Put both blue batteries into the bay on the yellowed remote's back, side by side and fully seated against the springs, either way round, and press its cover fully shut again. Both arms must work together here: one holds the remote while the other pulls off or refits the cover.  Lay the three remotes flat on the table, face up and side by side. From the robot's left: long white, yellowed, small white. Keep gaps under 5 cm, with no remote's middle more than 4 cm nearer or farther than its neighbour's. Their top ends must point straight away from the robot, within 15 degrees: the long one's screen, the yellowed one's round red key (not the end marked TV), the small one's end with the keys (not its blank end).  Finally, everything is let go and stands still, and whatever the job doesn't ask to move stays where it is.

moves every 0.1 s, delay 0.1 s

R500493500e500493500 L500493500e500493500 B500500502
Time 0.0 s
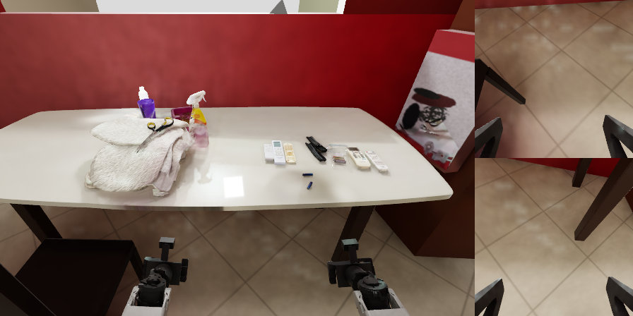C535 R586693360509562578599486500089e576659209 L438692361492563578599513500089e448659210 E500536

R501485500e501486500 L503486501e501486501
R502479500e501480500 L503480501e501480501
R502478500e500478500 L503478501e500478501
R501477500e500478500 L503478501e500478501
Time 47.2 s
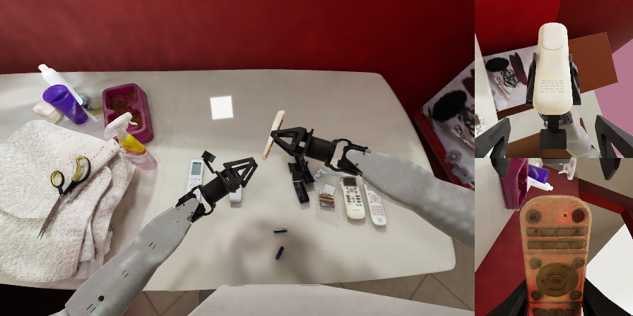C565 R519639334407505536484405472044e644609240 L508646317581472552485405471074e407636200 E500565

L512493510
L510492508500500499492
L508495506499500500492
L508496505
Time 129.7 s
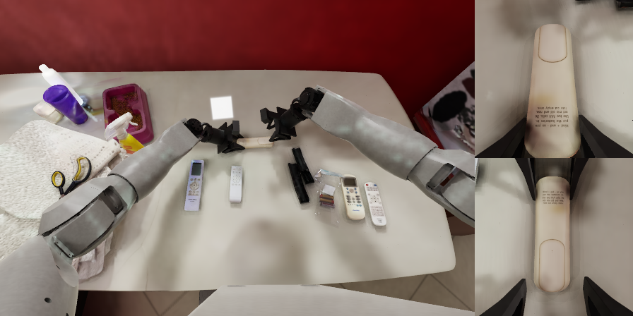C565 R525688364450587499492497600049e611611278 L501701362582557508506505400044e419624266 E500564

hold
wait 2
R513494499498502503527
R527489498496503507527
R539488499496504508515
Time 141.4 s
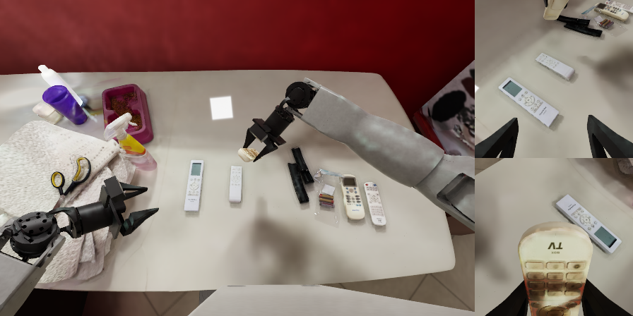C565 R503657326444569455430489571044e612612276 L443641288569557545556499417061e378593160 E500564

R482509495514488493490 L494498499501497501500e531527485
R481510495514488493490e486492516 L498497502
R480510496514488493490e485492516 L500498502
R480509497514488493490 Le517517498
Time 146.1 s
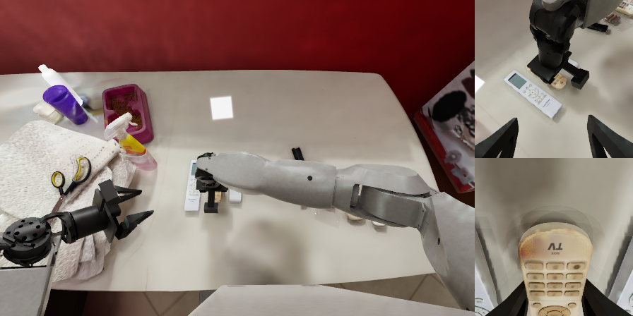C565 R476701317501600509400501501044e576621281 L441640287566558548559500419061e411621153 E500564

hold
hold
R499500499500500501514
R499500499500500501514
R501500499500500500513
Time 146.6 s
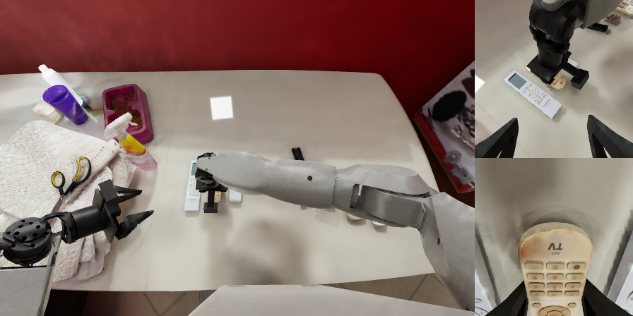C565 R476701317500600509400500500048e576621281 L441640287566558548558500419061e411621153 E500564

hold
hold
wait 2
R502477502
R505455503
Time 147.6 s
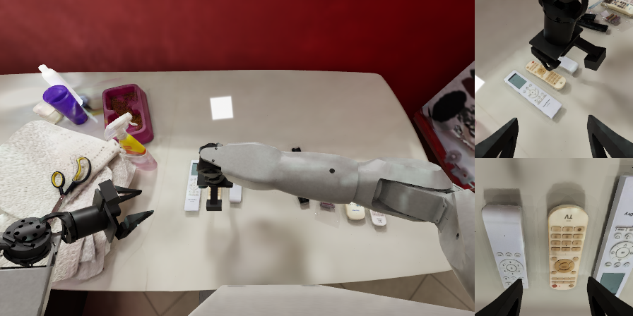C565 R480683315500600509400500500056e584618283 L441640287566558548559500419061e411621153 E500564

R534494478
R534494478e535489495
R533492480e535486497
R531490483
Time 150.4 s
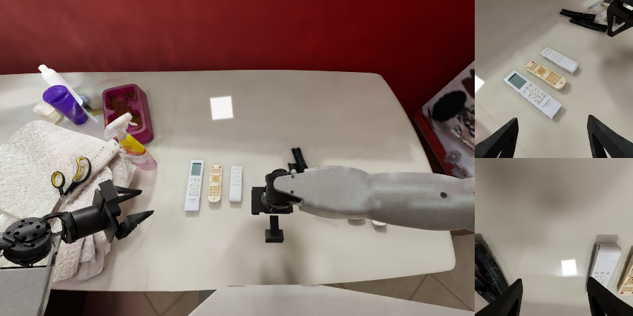C565 R518671293500600509400500500056e625606271 L441640287566558548559500419061e411621153 E500564

hold
hold
hold
hold
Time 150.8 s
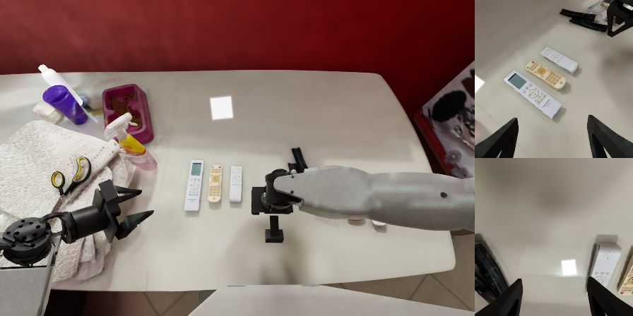C565 R518671293500600509400500500056e625606271 L441640287566558548559500419061e411621153 E500564

done
